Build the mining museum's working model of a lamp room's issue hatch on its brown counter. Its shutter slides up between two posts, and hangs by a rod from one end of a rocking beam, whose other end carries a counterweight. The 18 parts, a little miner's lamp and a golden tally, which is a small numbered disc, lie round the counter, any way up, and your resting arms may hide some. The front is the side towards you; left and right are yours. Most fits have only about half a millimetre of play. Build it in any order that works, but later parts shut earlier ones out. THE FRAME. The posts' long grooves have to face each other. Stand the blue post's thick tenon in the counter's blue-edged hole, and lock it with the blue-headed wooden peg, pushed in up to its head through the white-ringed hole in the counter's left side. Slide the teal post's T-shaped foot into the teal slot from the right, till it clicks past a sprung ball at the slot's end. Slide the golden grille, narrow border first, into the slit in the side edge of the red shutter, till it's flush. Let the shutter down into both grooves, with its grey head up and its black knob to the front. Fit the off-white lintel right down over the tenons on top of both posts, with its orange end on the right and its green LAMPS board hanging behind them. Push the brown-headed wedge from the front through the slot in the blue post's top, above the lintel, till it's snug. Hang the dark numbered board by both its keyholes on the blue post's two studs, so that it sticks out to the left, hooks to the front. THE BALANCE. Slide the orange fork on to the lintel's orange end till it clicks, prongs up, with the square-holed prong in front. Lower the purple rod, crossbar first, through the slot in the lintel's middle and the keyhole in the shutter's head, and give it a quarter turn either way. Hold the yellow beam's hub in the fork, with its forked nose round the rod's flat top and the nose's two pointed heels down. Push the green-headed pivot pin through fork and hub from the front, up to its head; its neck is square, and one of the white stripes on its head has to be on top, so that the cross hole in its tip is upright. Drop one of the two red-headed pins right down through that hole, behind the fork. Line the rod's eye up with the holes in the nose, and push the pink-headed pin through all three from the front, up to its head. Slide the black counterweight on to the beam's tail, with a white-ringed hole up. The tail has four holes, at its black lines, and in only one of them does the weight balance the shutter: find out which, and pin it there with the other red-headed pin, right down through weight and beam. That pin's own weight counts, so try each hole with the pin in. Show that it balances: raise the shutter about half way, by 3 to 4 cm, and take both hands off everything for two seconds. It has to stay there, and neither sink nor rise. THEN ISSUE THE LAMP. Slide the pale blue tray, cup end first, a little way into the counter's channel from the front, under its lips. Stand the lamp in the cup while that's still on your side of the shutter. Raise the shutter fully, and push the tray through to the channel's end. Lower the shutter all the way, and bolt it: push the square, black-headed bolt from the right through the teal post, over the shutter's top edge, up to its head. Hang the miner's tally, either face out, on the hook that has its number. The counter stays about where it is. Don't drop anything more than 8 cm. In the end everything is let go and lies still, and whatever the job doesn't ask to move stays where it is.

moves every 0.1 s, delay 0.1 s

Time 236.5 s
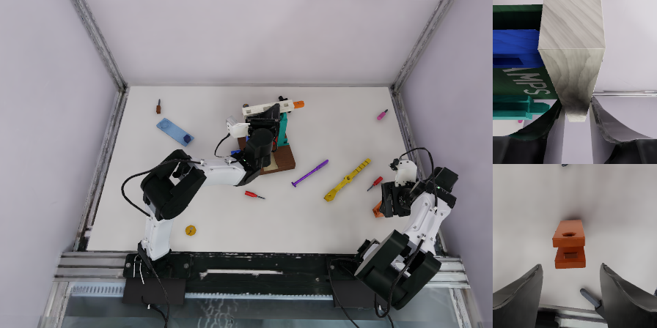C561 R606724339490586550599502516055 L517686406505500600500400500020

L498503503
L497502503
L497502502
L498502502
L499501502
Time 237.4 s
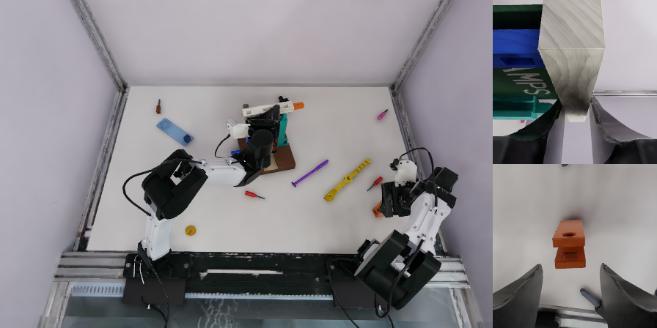C561 R606724339490586550599502516055 L517687406505500600500400500020

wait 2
L500501500
L501504500
L500507500
L500510500
L500509500
L500510500
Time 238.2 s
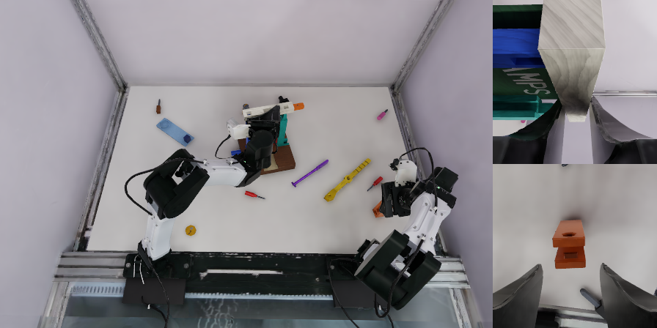C561 R606724339490586550599502516055 L518689406505500600500400500020

L500510500
L499509499
L499510499
L499510499
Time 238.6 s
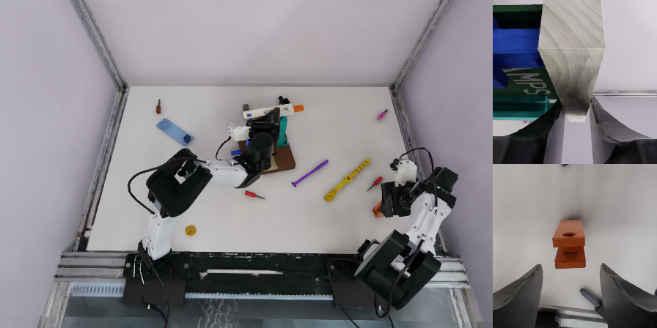C561 R606724339490586550599502516055 L518691406506500600500400500020

L499509500
L499510500
L499511499
L499509499
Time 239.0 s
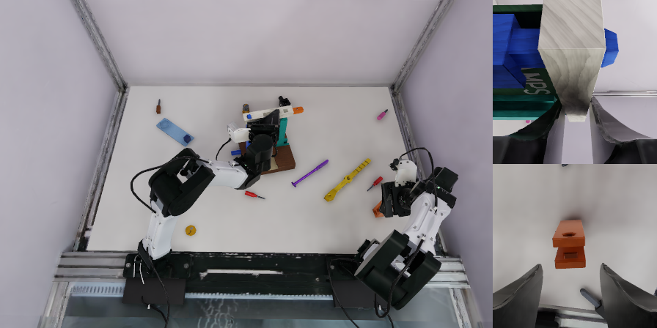C561 R606724339490586550599502516055 L518693406506500600500400500020

L499511499
L499511500
L499510500
L499510500
